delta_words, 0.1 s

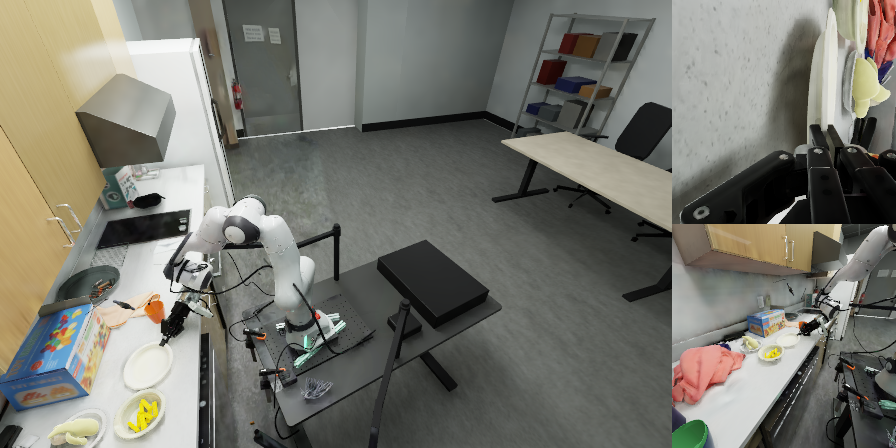R -682 1136 792, -31 43 -85, -17 -90 -40, 5. Camera 1377, 0 58 82, 100 0 0

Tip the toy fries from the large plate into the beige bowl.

R right 4 down 18 tipaway 4 ccw 1 close 5
